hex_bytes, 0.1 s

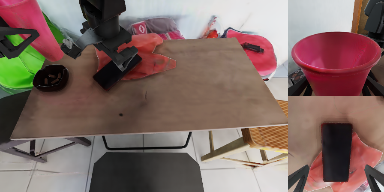R -92 268 282, -10 99 8, -72 -12 68, 97. L -286 194 313, 84 8 54, 54 0 -84, 75. Base. Camera 361, 1 87 49, 100 -1 0

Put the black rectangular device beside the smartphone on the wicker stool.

80480A80580080080006180080080080080080050F800800800
